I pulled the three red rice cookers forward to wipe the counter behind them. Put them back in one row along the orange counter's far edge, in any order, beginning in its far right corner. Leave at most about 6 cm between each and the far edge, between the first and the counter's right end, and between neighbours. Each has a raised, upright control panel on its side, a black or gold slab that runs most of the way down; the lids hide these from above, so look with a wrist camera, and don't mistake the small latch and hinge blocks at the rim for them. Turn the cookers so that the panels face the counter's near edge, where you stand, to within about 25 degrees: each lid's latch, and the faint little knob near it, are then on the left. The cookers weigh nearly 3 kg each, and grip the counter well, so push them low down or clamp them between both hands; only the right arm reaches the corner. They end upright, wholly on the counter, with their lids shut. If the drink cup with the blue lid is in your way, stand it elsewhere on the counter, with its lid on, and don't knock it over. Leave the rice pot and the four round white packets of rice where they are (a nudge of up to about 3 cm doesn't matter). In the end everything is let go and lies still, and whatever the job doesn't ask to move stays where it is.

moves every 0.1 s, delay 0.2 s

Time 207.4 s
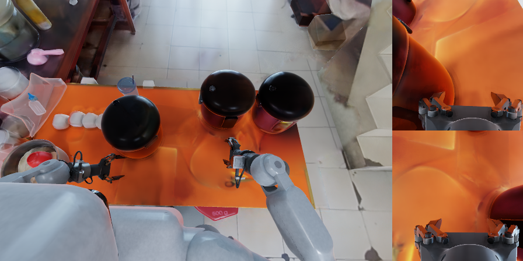C567 R540700308475586544505456590088e589624188 L420719292559577523486538409089e316622223

L485504502500506500500
L484503503500506500500
L484504502499506501500
L485503504500506501500
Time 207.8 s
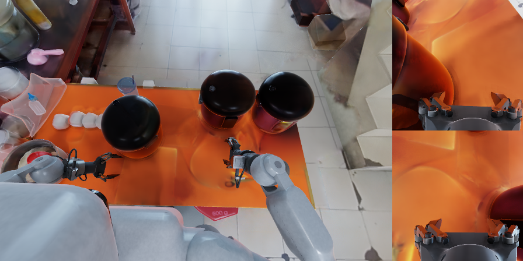C567 R540700308475586544505456590088e589624188 L415719293561577519478539411089e316623219

L486503505500506500500
L486504505500506500500
L487504504500506500500
L491503502499504500500
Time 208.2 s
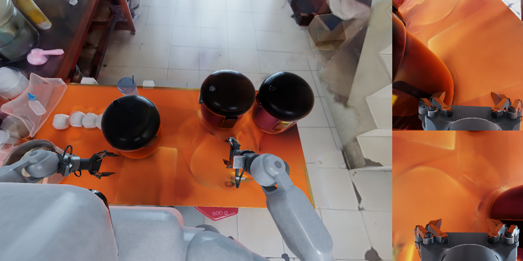C567 R540700308475586544505456590089e589624188 L410720295562577514470540414089e316623220

L492503503499503501500
L493502503500504500500
L492502503500504500500
L492503502499504501500
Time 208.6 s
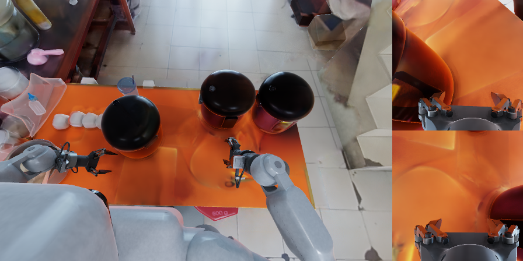C567 R540700308475586544505456590089e589624188 L406720297563577510464541416089e316622222

L493502502499504500500
L494502502
L495503501499502500500
L497502500
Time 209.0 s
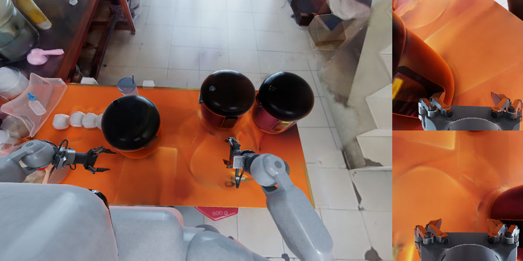C567 R540700308475586544505456590089e589624188 L404721299564577507460541418089e316621225

L496502501500502501500
L496502501500503500500
L496502501
L496502501499502500500
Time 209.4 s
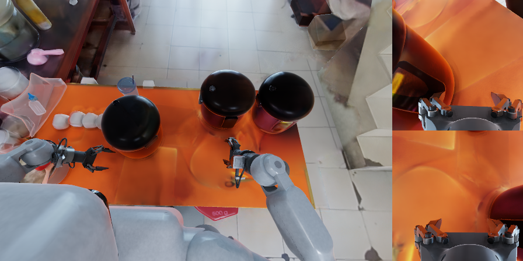C567 R540700308475586544505456590089e589624188 L402721300564577506457541420089e315621227

L497502500
L496502501499502500500
L496502501499503500500
L496502501
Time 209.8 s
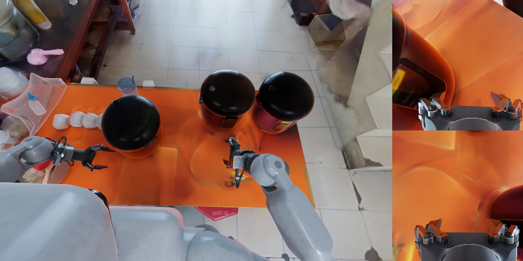C567 R540700308475586544505456590089e589624188 L401721301564576504455542421089e315620229

L496502500499502501500
L496502500500502500500
L498501500
L498502499
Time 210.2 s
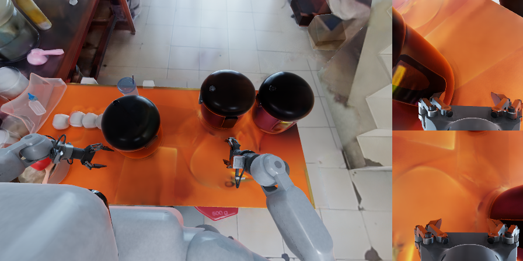C567 R540700308475586544505456590089e589624188 L400721302564576502453542422089e316619231

L500502498
L500502498
L500502497
L499502497
L499502497
L500502497
L500501498
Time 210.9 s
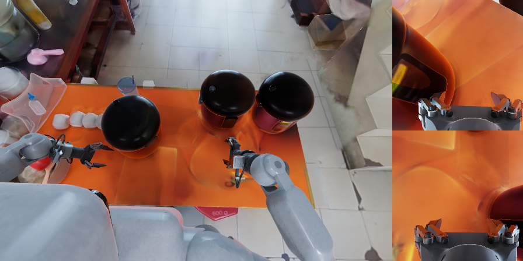C567 R540700308475586544505456590089e589624188 L399721303565576502453542423089e316619232

hold
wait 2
L501498503
L503498505500501500500
L505499508
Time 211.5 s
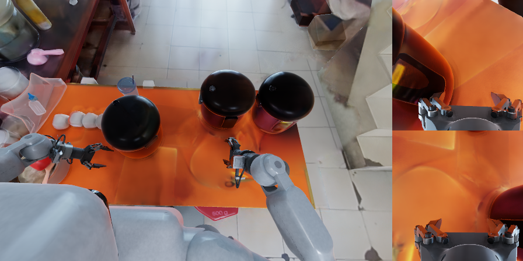C567 R540700308475586544505456590089e589624188 L399722302565576501452542423089e316619232

L506499509
L505499507
L505499507
L507497509
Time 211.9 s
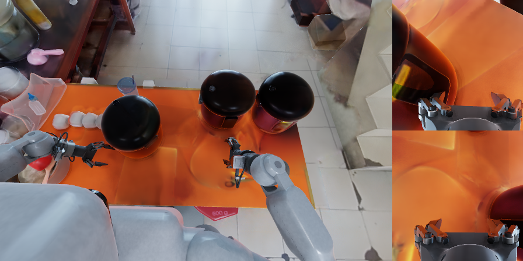C567 R540700308475586544505456590089e589624188 L401721304564577500451541423089e316618236

L508494511
L509491513
L514488520e502494517
L512488518
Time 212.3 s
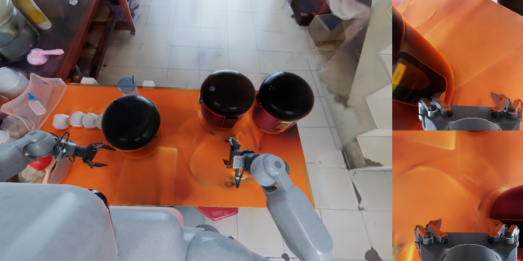C567 R540700308475586544505456590089e589624188 L401723304563577499450539423089e316617238

L520483529503499498500e503492525
L517487521503499499500
L514490514503497498500
L515491511503497497500
